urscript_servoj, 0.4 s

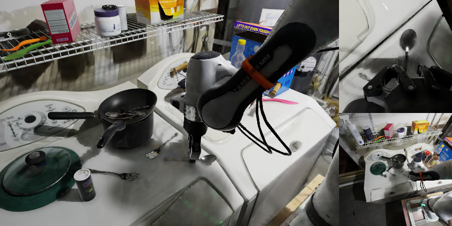R joints 20 -9 1 -158 1 150 -32, 368 140 28, 1 1 -100, -80 61 0, 37. Camera -2 523 564, 65 -50 -57, -60 -80 2
servoj([0.3472, -0.1652, 0.0131, -2.7522, 0.0095, 2.6177, -0.5509])
rq_move(149)

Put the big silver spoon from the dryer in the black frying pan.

servoj([0.3452, -0.1549, 0.0174, -2.7518, 0.0025, 2.6246, -0.5378])
rq_move(150)
